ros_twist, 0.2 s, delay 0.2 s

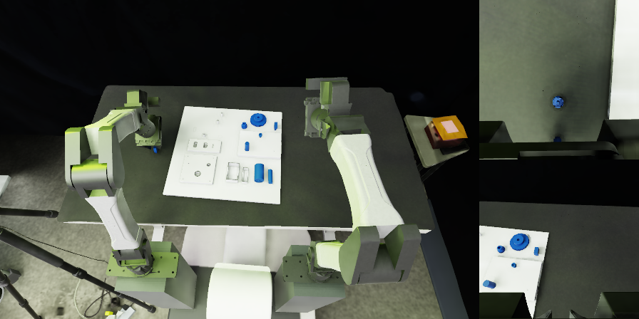R 341 -226 216, 75 4 -67, 6 -100 1, 20. L 393 285 27, 42 2 -91, 5 -100 0, 31. Camera -172 -42 878, 52 3 -85, 3 -100 -1

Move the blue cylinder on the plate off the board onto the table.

right_twist: {linear: {x: 0.022, y: 0.115, z: -0.076}, angular: {x: 0.02, y: -0.01, z: 0.30}}
right_gripper: {position: 0.027}
left_twist: {linear: {x: -0.002, y: -0.001, z: 0.034}, angular: {x: 0.01, y: -0.11, z: 0.00}}
left_gripper: {position: 0.030}
